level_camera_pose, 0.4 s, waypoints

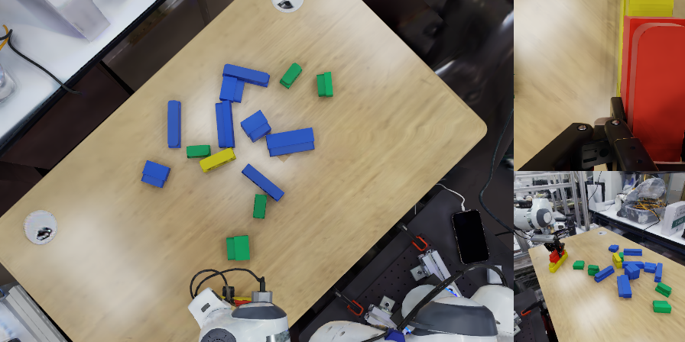R -68 1271 -259, 1 100 1, -4 1 -100, 32. Camera 1339, 0 100 7, 100 0 0
R483818185501600501496501400032

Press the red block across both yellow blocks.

R482823185502600498496498400000
